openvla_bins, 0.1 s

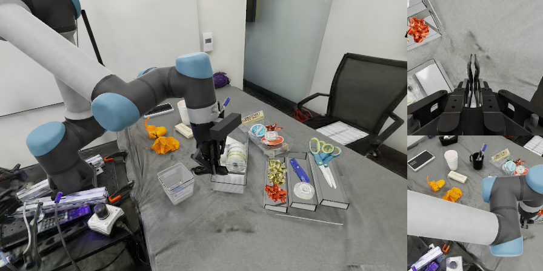R 30 89 575, 18 86 47, -63 47 -61, 14. Camera 616, -7 -82 -57

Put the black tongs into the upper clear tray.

112 123 135 116 143 124 1
